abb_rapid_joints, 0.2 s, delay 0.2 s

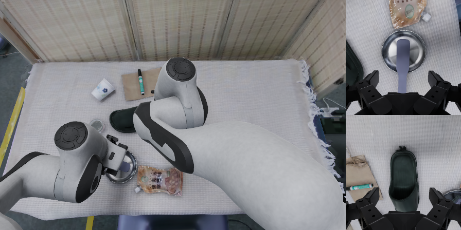R joints 12 15 13 -122 8 146 64, 551 12 177, 10 19 -98, -99 5 -9, 85. L joints -5 -12 -4 -160 1 148 56, 374 200 142, 0 3 -100, -94 35 1, 85. Camera 247 -24 910, 36 -1 -93, -2 -100 0
T_ROB_R: MoveAbsJ [11.6,14.9,12.6,-122.4,8.4,146.5,64.1], vmax, fine, tool0;
T_ROB_R: g_MoveTo 84.7;
T_ROB_L: MoveAbsJ [-4.6,-11.8,-3.6,-159.6,1.4,147.5,56.3], vmax, fine, tool0;
T_ROB_L: g_MoveTo 84.6;

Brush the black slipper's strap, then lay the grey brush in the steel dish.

T_ROB_R: g_MoveTo 84.8;
T_ROB_L: MoveAbsJ [-4.9,-13.7,-3.3,-160.3,-1.3,146.9,59.4], vmax, fine, tool0;
